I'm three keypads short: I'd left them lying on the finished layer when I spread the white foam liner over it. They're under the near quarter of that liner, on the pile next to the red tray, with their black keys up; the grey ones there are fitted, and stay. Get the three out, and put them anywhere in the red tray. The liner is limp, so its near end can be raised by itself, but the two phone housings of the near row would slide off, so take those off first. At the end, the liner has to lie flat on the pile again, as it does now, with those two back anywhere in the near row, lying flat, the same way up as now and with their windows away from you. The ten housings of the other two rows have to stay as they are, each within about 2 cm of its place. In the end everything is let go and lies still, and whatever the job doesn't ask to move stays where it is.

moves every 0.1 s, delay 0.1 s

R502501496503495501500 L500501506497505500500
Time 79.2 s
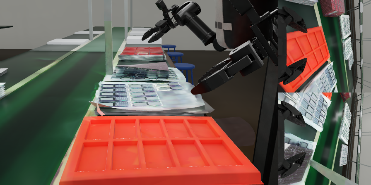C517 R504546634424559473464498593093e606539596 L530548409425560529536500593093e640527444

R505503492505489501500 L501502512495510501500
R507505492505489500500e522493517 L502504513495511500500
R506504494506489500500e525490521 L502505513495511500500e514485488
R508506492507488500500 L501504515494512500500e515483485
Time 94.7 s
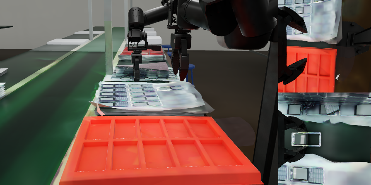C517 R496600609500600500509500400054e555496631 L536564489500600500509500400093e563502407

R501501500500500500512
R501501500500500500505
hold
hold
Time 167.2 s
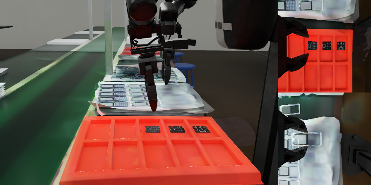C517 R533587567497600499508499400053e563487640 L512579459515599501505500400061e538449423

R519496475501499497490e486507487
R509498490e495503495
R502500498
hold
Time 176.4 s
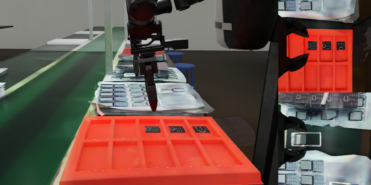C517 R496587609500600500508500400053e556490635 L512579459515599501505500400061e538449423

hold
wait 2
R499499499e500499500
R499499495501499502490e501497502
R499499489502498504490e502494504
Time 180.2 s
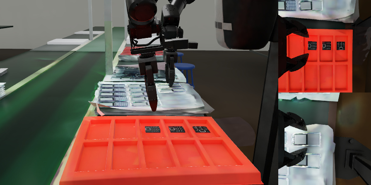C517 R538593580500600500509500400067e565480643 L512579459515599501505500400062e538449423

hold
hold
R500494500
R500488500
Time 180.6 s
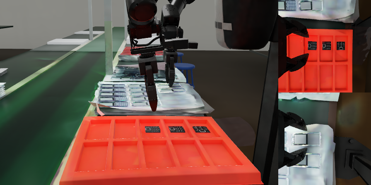C517 R538593580500600500509500400067e565480643 L512579459515599501505500400062e538449423

R499484500
R498484500
R498484500
R497484499
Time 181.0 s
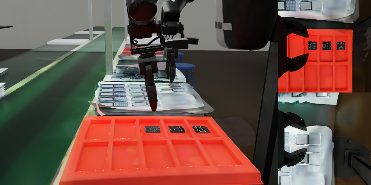C517 R538588580501600501508501400067e566478645 L512579459515599501505500400062e538449423

R497484499
R498484500
R498484500
R498484500
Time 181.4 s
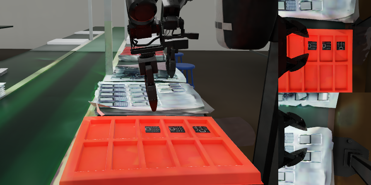C517 R538582580501600501508501400067e568476646 L512579459515599501505500400062e538449423

R497490500
R497496500
hold
hold
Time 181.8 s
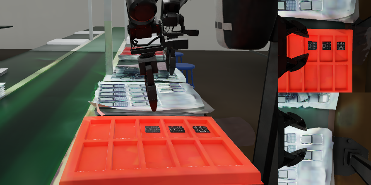C517 R538579580500600500508500400067e569475646 L512579459515599501505500400062e538449423

hold
hold
hold
hold
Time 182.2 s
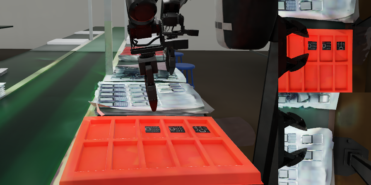C517 R538578580500600500509500400067e569475646 L512579459515599501505500400062e538449423

hold
hold
hold
hold
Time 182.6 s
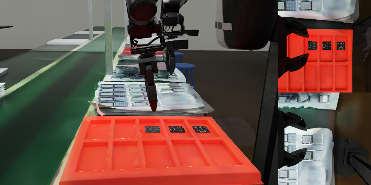C517 R538578580500600500509500400067e569475646 L512579459515599501505500400062e538449423

hold
hold
hold
hold
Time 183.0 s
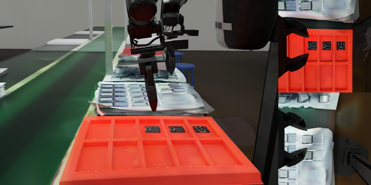C517 R538578580500600500509500400067e569475646 L512579459515599501505500400062e538449423

done
